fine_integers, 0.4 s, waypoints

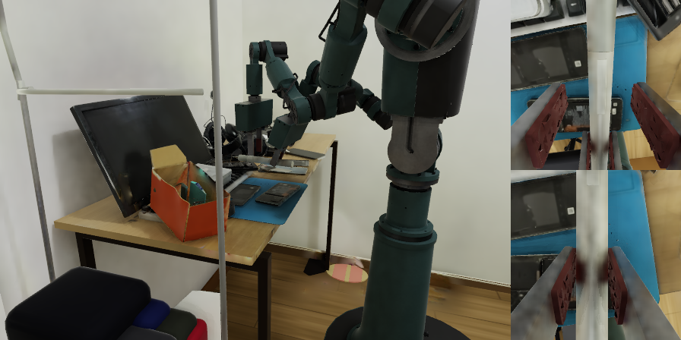R 362 53 88, 39 0 -92, 0 -100 0, 18. L 431 55 115, -1 0 -100, 0 -100 0, 40. Camera -93 964 381, 48 -83 -30, -87 -50 0
36238,5321,8847,30779,47,6247,1820,43133,5493,11451,31390,40,-141,4050

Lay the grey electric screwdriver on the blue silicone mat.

36238,5321,8847,30780,42,6248,555,42996,5101,8469,31478,-135,-193,704
